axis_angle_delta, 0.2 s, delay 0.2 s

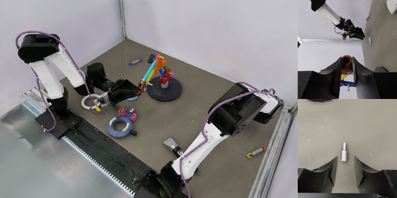R 450 -331 70, 33 82 -47, 93 -36 3, 38. L 211 1 184, 7 -100 3, -3 -3 -100, 23. Camera -230 -399 776, 54 42 -73, 60 -80 -1

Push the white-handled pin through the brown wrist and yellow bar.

right position: -0.6 -0.4 -1.2; rotation: 0.52 0.78 -0.34 2.2; gripper: 3.8
left position: 0.0 0.0 0.0; rotation: -0.66 -0.75 0.01 0.1; gripper: 0.0
